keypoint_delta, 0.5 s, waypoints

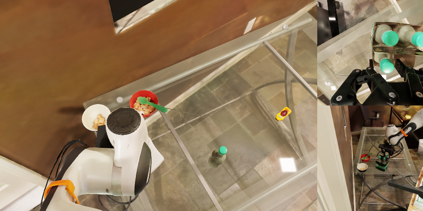R -69 803 205, -1 100 0, 1 0 100, 52. Camera 958, 0 89 45, 100 1 0

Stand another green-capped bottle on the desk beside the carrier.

R501500504499499500499499500
